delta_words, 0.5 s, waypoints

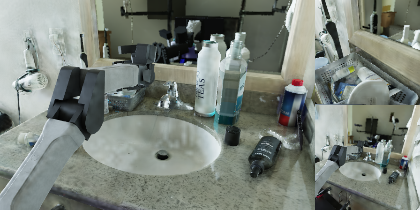R -119 325 887, -48 24 85, 87 2 48, 65. Camera 404, 0 41 91, 100 0 0

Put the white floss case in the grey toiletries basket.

R left 1 down 5 away 2 ccw 1 close 15
